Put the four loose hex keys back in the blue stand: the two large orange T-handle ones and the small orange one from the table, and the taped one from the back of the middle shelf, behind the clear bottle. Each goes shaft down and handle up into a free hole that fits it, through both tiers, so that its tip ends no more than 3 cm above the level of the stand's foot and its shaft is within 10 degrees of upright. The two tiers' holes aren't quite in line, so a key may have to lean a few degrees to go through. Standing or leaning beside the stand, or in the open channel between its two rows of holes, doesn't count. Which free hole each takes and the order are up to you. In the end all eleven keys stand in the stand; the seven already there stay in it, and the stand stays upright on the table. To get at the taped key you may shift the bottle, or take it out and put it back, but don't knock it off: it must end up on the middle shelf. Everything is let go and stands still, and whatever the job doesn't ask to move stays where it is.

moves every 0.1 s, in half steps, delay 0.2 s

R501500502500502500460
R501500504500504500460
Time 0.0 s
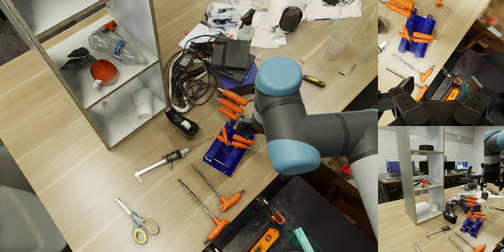C562 R548669333514599504597487477085

R502500506500504500460
R504500507500506500490
R504502507500506500460
R504502507500506500468
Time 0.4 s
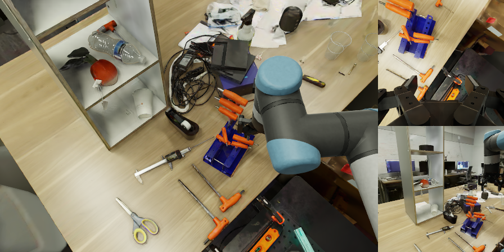C562 R548669333514599504596488476067

R504502507500508500482
R505502509500508500483
R505502509500508500489
R505502509500508500500
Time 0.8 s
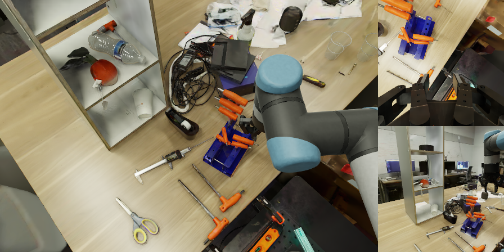C562 R548669334514599504596488474034

R504502507
R504502505
R503502503
hold
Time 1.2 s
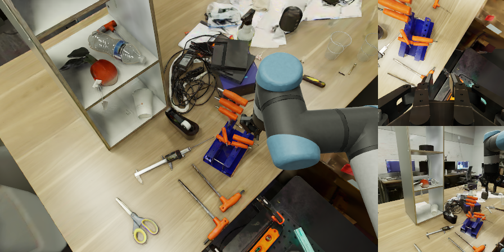C562 R548669335514599504595488471028

hold
R503502503
R503506510500506500500
R504510520502514499500
R506518534502524499500
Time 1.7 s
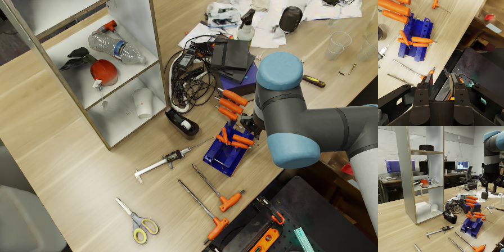C562 R549669335514599503595488470028

R509528550502536501500
R513538563502546501500
R515548577504558501500
R518558588504566501500
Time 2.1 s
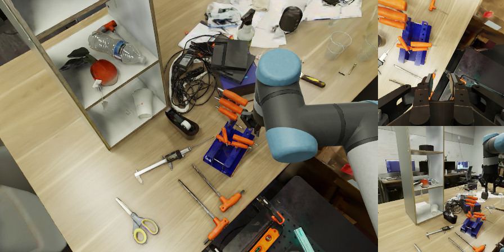C562 R549671339514599503591488461028

R521568598504576501500
R527578605506582500500
R532590612506588500500
R537600614506594500500
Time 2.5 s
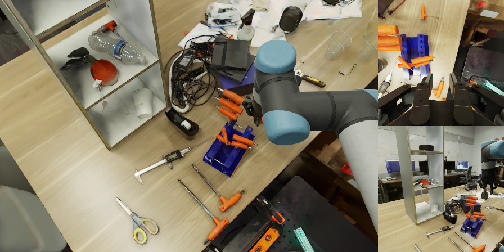C562 R552678349514599500578489438028

R539610616506598500500
R542618613506600500500
R546626609508602498500
R546634605508604498500
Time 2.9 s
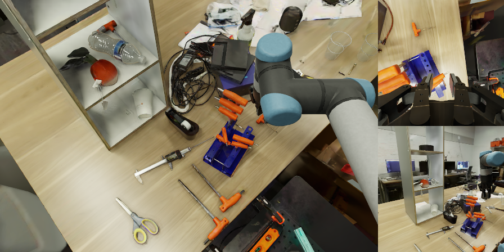C562 R556689363514599498549491413028

R549640600507604496500
R551644593507602496500
R551644585505600496500
R550644577505596496500
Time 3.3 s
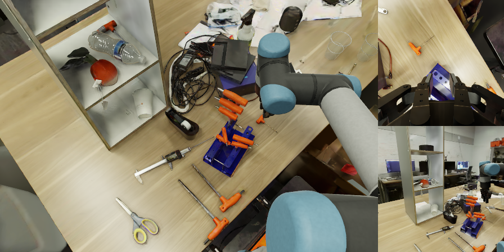C562 R562705376513599495507494400028

R547640567505592496500
R545634558505586494500
R542628548505578494500
R539616540503572495500
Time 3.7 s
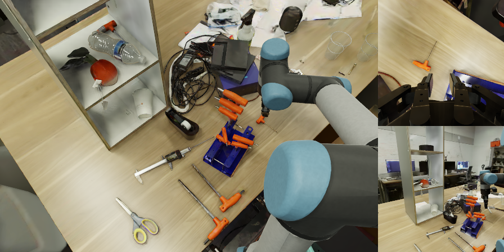C562 R568722385513599492467496406028

R535604531503562495500
R528590525503552497500
R522572518501542498500
R514552512501530498500
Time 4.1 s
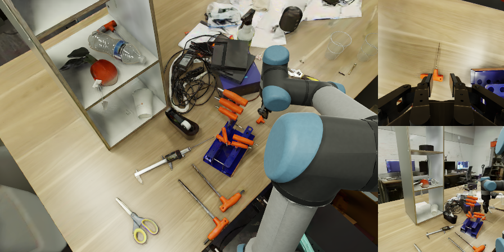C562 R573736391512599489440499420028

R509534508500520500500
R504520505500510500500
R501510502
R498504501
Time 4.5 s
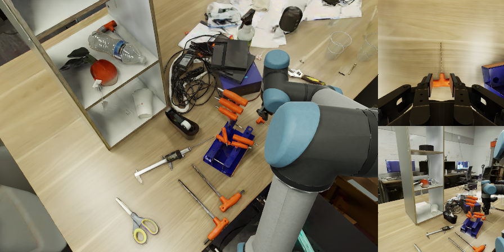C562 R575743393512599488429500430028

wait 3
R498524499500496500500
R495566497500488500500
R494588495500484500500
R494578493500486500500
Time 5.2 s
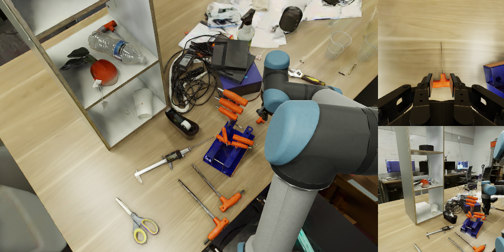C562 R576745393511599488428500431028

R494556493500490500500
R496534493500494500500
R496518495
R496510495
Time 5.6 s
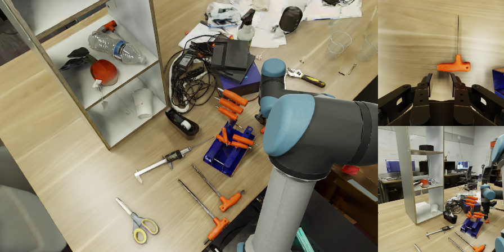C562 R575753393512599489432500427028

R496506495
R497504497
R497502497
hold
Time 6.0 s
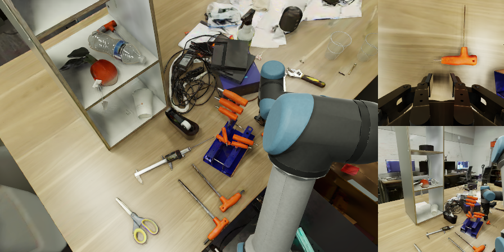C562 R575755393512599490432500427028

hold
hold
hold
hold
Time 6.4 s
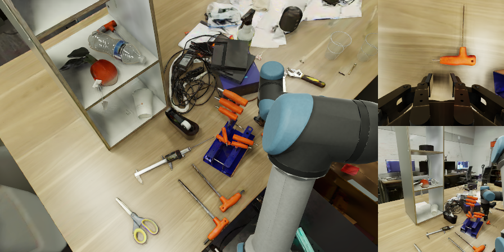C562 R575755392512599489433500426028

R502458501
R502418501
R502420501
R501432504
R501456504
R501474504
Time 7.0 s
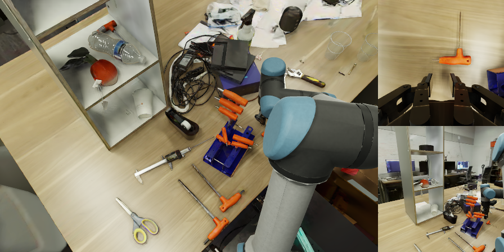C562 R575750392512599489433500426028

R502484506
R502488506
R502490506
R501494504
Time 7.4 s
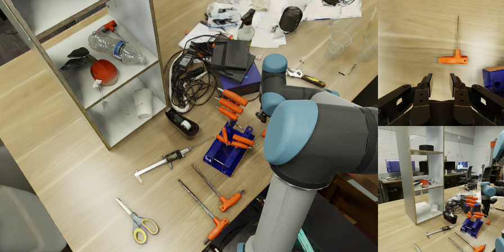C562 R575746392512599489433500426028

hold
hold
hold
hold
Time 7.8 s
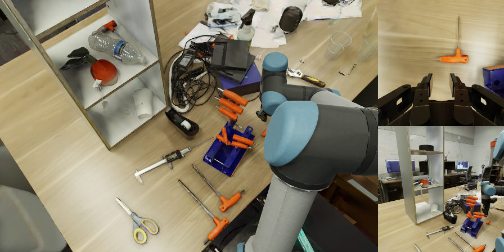C562 R575745392512599489432500426028

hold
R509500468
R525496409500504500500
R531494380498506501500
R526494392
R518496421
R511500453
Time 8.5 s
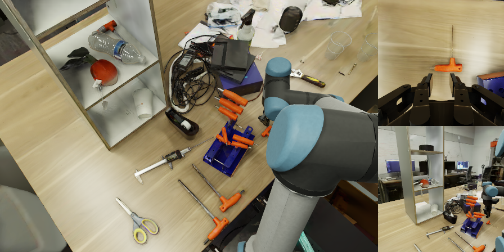C562 R577744385512599489432500427028

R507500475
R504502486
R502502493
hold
